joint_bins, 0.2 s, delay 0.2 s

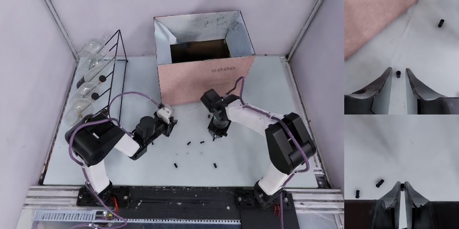R joints 34 97 63 -49 11 59, 252 -142 48, 21 -9 -97, -44 -90 -1, 6. L joints -40 103 25 64 0 0, 322 36 59, 75 -63 -23, -64 -77 1, 19. Camera -183 9 954, 51 3 -86, 2 -100 -3

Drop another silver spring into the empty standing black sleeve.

131 117 115 151 132 102 3 131 120 148 74 146 142 59
